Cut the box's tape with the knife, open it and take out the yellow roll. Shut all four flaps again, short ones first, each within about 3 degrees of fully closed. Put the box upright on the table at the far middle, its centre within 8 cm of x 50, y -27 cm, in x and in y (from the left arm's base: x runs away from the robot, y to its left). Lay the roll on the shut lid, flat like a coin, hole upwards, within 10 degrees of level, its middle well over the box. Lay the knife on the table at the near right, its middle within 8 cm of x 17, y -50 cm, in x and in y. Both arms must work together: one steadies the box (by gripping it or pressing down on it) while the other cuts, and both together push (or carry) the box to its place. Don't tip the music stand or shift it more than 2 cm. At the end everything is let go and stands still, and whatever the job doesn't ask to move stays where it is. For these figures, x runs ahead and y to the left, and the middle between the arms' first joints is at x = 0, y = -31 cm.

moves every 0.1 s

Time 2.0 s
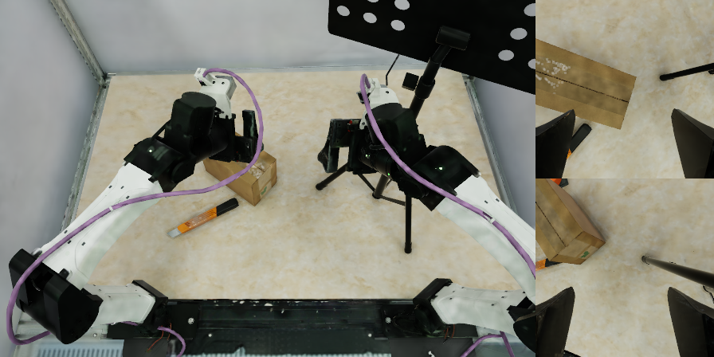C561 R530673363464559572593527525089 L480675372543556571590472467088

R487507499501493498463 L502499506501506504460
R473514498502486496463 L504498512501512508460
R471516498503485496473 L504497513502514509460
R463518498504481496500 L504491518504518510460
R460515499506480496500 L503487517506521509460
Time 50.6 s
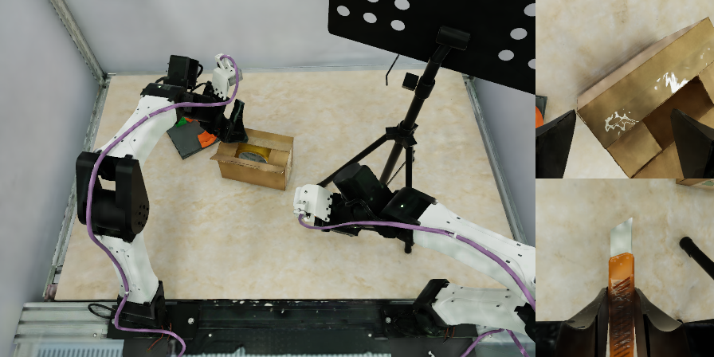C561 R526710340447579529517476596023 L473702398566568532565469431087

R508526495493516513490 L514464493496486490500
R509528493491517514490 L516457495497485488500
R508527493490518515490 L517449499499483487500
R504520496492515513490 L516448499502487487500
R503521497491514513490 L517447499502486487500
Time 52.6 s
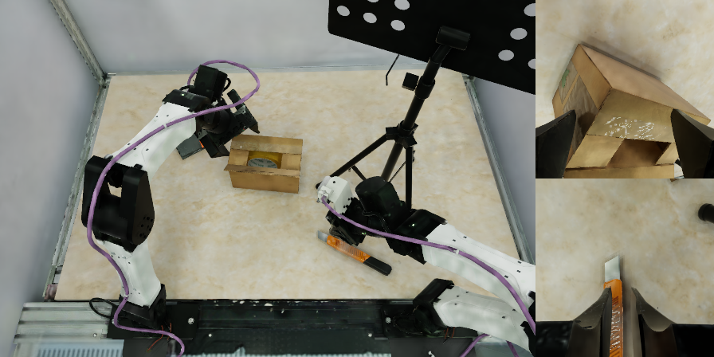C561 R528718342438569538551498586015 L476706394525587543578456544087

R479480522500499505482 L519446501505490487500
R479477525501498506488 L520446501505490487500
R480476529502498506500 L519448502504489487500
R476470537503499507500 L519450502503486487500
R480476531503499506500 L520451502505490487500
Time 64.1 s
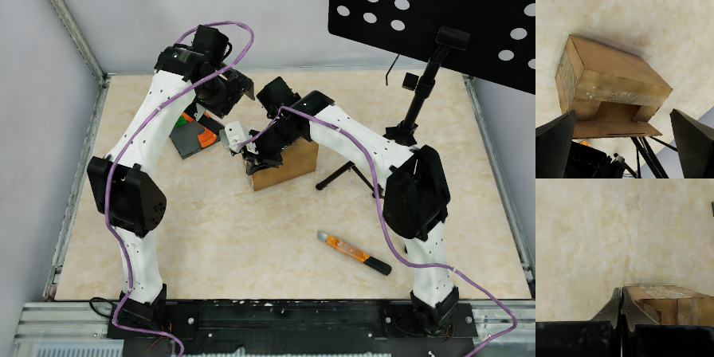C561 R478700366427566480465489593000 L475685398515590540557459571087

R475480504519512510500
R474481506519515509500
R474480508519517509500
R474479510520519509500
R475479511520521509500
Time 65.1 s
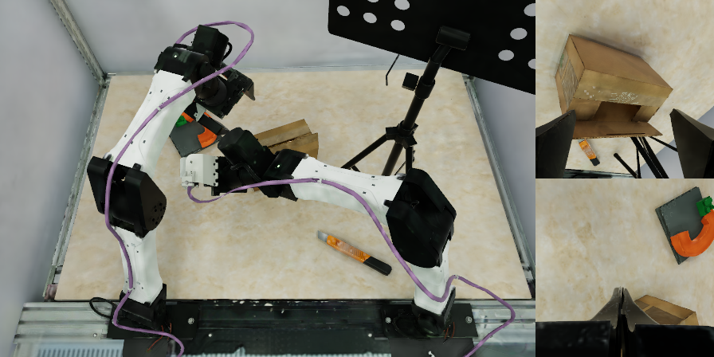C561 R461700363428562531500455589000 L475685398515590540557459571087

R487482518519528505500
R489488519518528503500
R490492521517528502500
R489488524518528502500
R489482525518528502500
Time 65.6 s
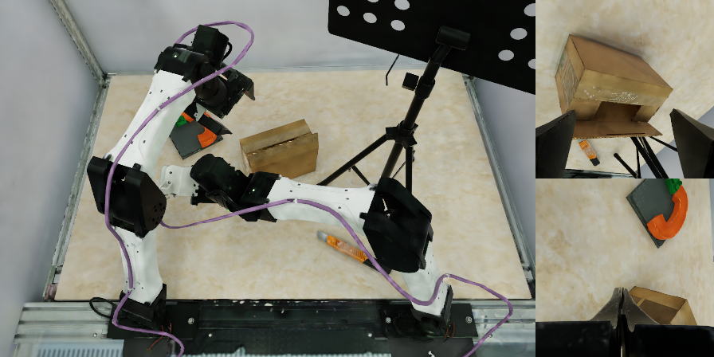C561 R456702365443558558519440578000 L475685398515590540557459571087

R490480525518528502500
R494481524518527501500
R501487522516526498500
R505491521515525495500
R508493521512524496500
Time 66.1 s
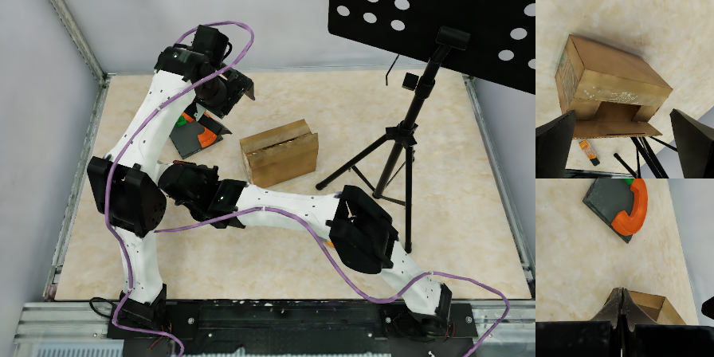C561 R451700372463547580534427559000 L475685398515590540557459571087

R509493519510522497500
R511492514507518498500
R511492512505516499500
R511492511504514500500
R509493510504513501500
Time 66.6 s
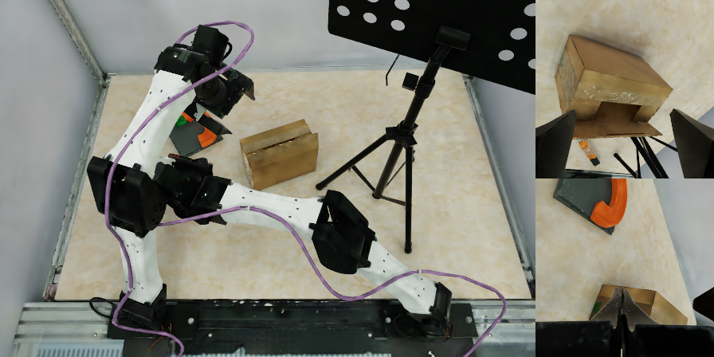C561 R451700376478544587541423549000 L475685398515590540557459571087

R510496511503513501500
R511498512503514500500
R510497511503511500500
R512497509503509500500
R513497507503507499500
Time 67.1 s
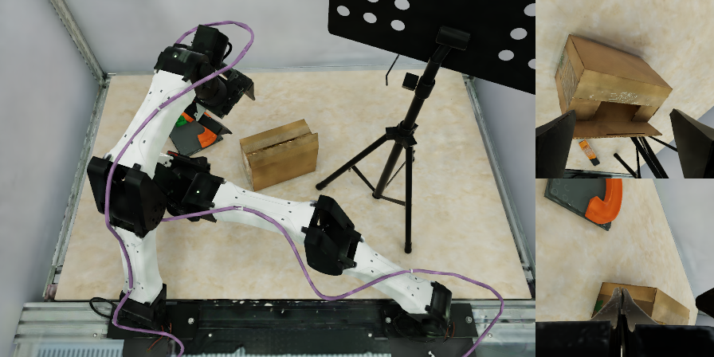C561 R451701377485544589545423545000 L475685398515590540557459571087

R510494507503506500500
R509493507503505501500
R508493507503505501500
R506494506503504501500
R504495505502503501500
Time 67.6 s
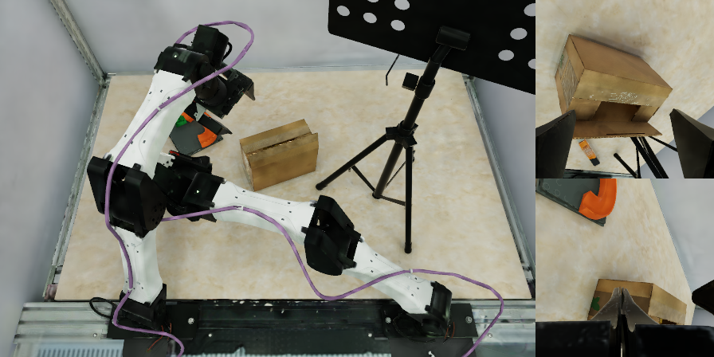C561 R453700378489542590545422543000 L475685398515590540557459571087

R503496505
R501497503
R499498501
R498498500
R497499499
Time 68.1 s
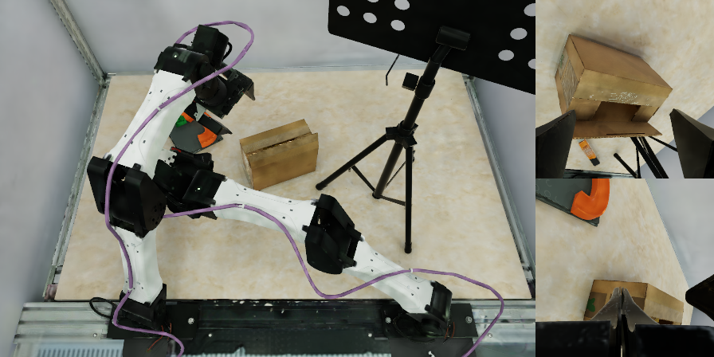C561 R454699379490541591547422541000 L475685398515590540557459571087

R498501499
R499503498
R499503499
R499503499
R500503500
R499503499
R500502499
R499502499
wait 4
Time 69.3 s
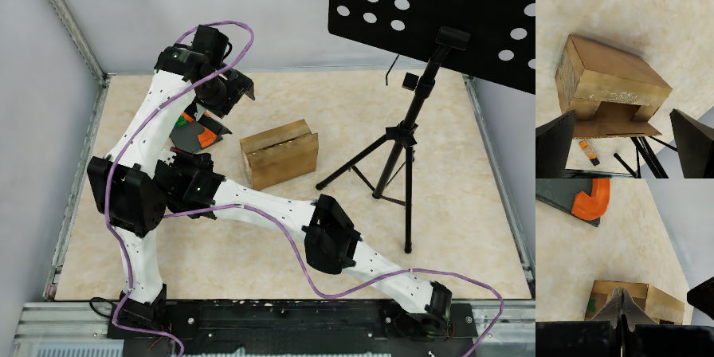C561 R454699379490541591547422541000 L475685398515590540557459571087

hold
hold
R510503490500500506500 L506505504503505502465
R521508481500500511500 L512510507505510505465
R525507478500500513500 L514512509506512506474
R520485477502500524500 L516517513508515509500
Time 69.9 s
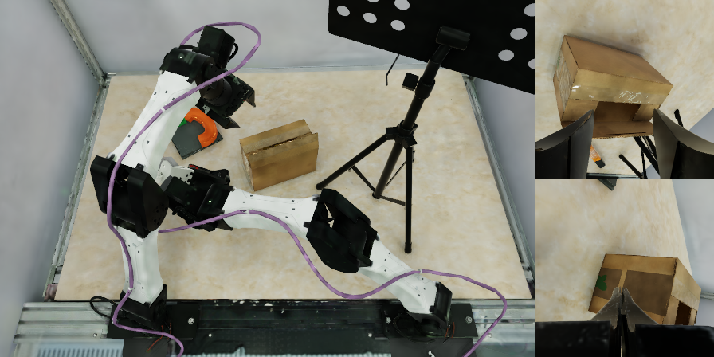C561 R464711375494546589542421544000 L479685398516589542562458566052

R512471476504501534500 L515520516509516510500
R510474477503500531500 L512517516509515510500
R513481476502500532500 L514518517510516511500
R516489476500499533500 L516520518511518512500
R513493481500499526500 L512517516509514510500
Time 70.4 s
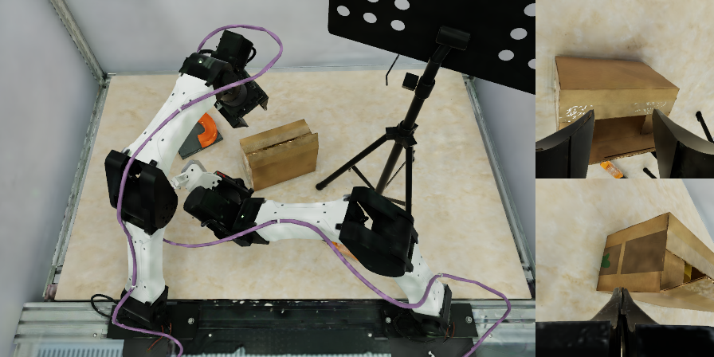C561 R475710367484543589563435542000 L485690402515587547577460550052

R513490485499498528500 L514519516510516511500
R510486489500498532500 L516521517511517512500
R521492491499498534500 L521525519513519513500
R524490497498498535500 L526532519513521515500
R523487507498498537500 L522536519510517513500
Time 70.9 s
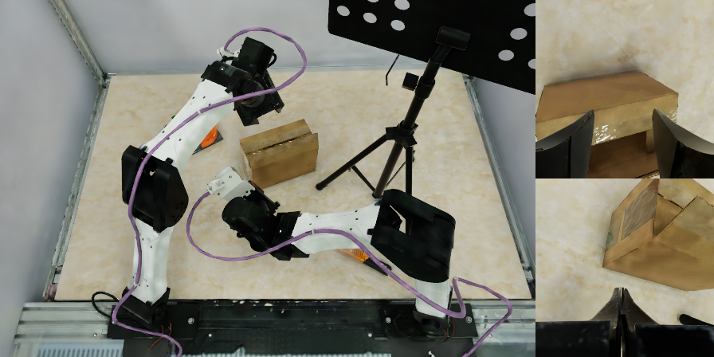C561 R485714363473540587577455545000 L493696406515583554590465528052

R524487514498498537500 L515537519508512510500
R524489516499497536500 L506534519505507507500
R521489514500495533500 L501529517504503505500
R515488511501494529500 L501524515503502503500
R504484505502494523500 L499519511503501502500
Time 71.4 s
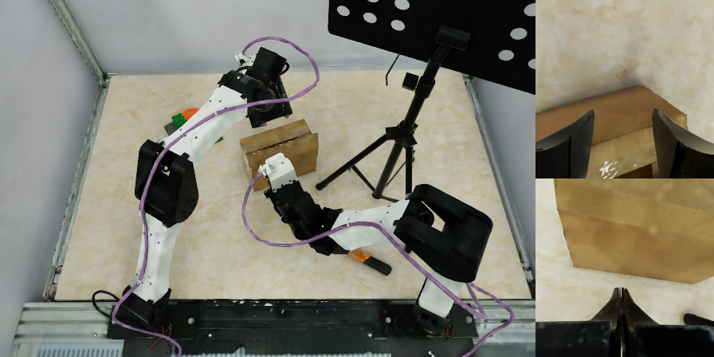C561 R499717369463536586588483545000 L497704411514581557593470520052

R500481505503494519500 L499519510502501502500
R499482505504494517500 L499520509
R504485505503495515500 L499521510
R507488506503497513500 L498523509
R504486503503497511500 L498519508
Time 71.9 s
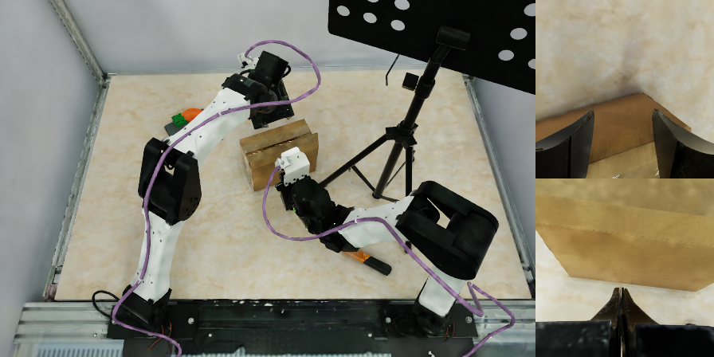C561 R501717373457531585588494546000 L498708413515581557593470519052

R499485502503496509500 L497514507
R497486503503496507500 L497511505
R497487505503497505500 L496511505
R496488507503497505500 L496511504
R495488506504498505500 L496511504
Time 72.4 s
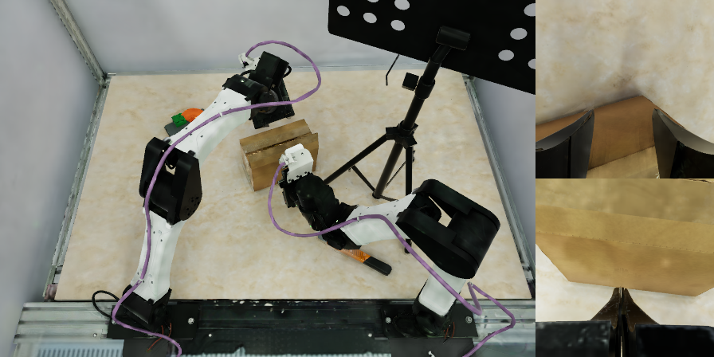C561 R501716374456530584588497547000 L498709413515580558593469519052

R494487505504498505500 L496511503
R493487504504498504500 L497509501
R494487503504498504500 L498506501
R494487503504498504500
R495489502503498504500
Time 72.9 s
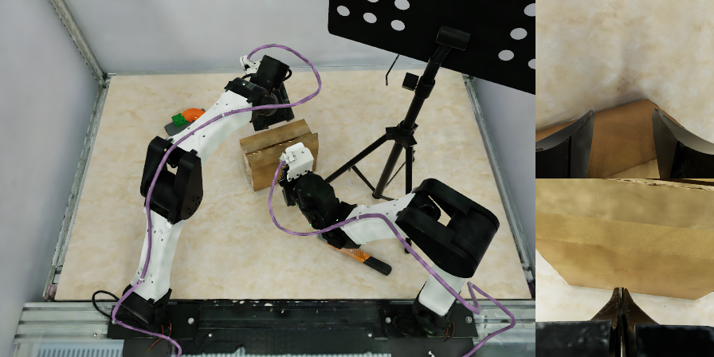C561 R501715375455529584588498548000 L498712414514581558594471518052

R496490502503498503500
R497492502502498502500
R498494501
R500496501
R500497500
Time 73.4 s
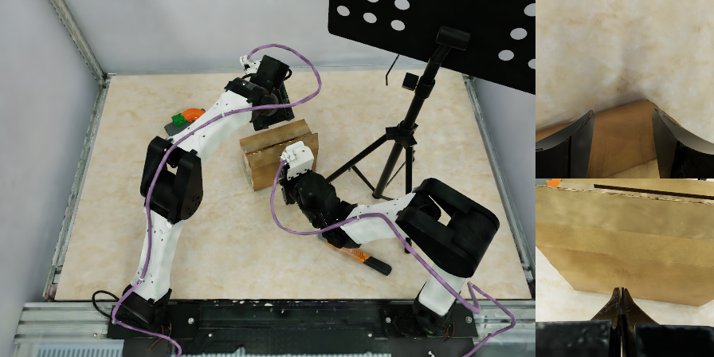C561 R499714375453526584587500549000 L498712414514580558594471518052

R500497500
R501498500
R501498500
R501498500
R500498500
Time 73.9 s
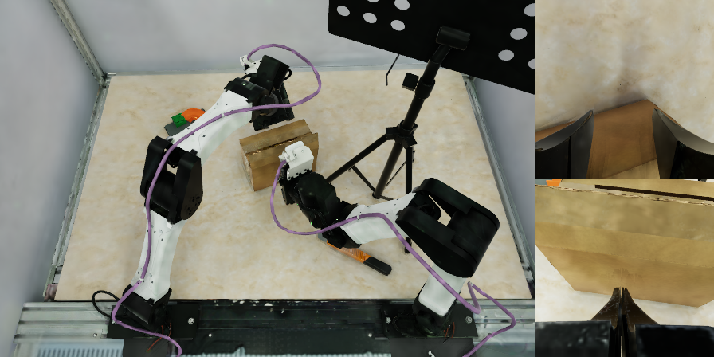C561 R499714375452526584587499549000 L498712414514580558594471518052

R500498500
R500498500
R500498500
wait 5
R500500505 L500501496
R500500511 L500503494
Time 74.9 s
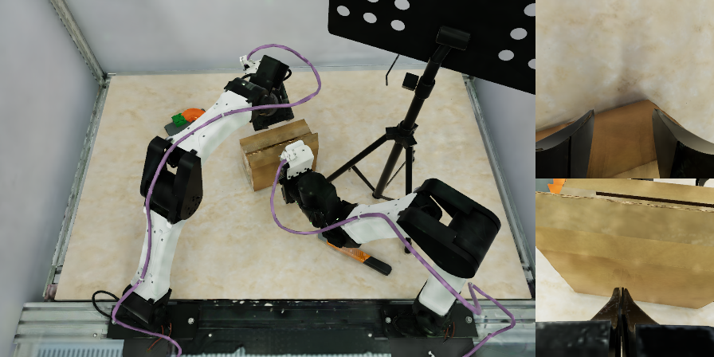C561 R499712376452525584587500549000 L497713413513581557594472518052

R498500513 L501504491
R498504512 L504499493
R497510508498499498500 L507492494503500498500
R497511508 L507491491502501498500
R497511507 L507490490501501497500
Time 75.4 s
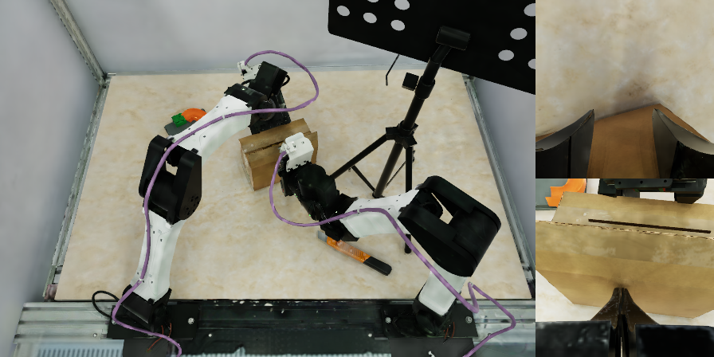C561 R499710379453524585587500549000 L495716414510580559594474520052

R497511506 L508491488500502497500
R495510504 L506492486499502497500
R493510503 L504492485498503497500
R489510502 L501493484497504497500
R486510500 L500493483497505498500
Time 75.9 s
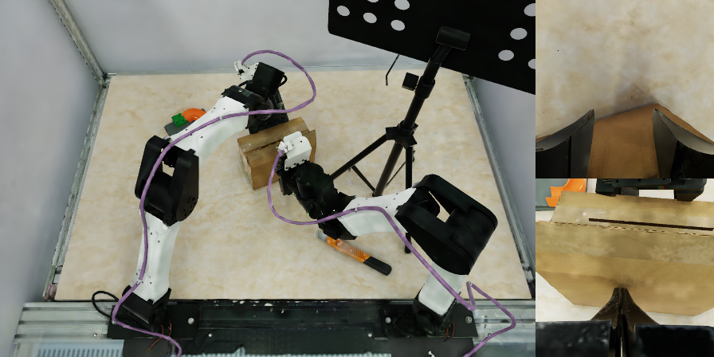C561 R498711380453525585587500549000 L493715415510579561594472521052

R483509498499502499500 L500494481496508498500
R481509497499504499500 L501495479495511498500
R479509495499506499500 L503497477495516498500
R479509495499507500500 L504497475495518498500
R480509494498508500500 L505498474494521498500
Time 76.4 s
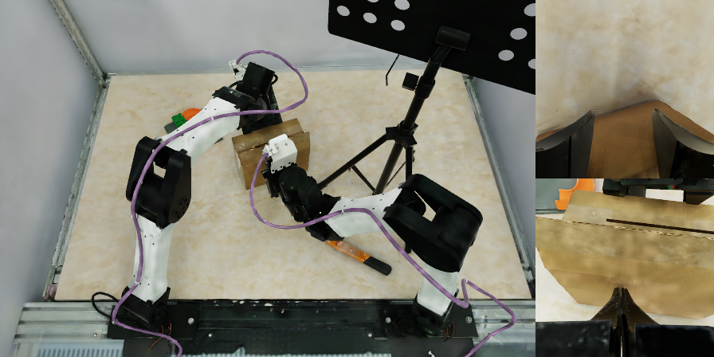C561 R491711378455525586589497546000 L490714413515579560595472514052

R481509494498509501500 L507499472494523499500
R483510494498511501500 L509500470494526499500
R484511493498512501500 L509500468494527499500
R486512493498513500500 L511500465493529499500
R488512493498514500500 L512500464493529499500
